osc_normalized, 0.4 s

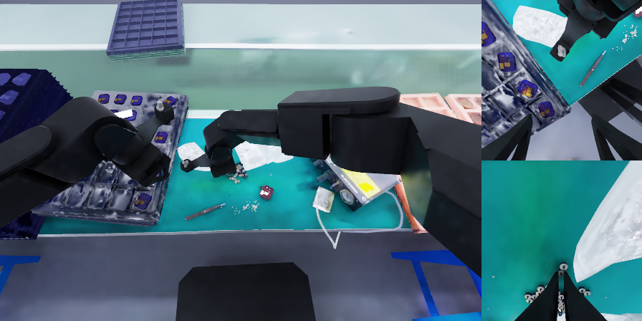R 523 62 14, 1 0 -100, 97 25 0, 5. L 444 196 202, 13 -11 -98, -64 -76 0, 63. Base. Camera 221 22 603, 50 -3 -87, -5 -100 1

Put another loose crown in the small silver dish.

[-0.011, 0.002, 0.016, -0.011, 0.008, -0.001, 0.95, 0.000, 0.000, 0.000, 0.000, 0.000, 0.000, -0.26, 0.000, 0.000, 0.000]
